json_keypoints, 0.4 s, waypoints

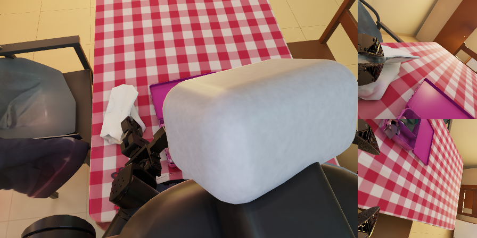R 272 -447 201, 76 30 -57, 36 -93 -1, 92. L 457 165 71, 93 10 -35, -22 -62 -76, 9. Camera 14 86 861, 46 -10 -88, -20 -98 0
{"right": {"points": [180.8, -483.7, 269.6, 251.6, -394.9, 201.3, 292.6, -499.6, 200.2]}, "left": {"points": [344.9, 153.1, 113.3, 453.3, 155.5, 59.8, 459.8, 173.5, 81.8]}}

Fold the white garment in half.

{"left": {"points": [346.1, 151.8, 114.3, 452.6, 148.4, 54.5, 463.0, 176.7, 89.0]}}
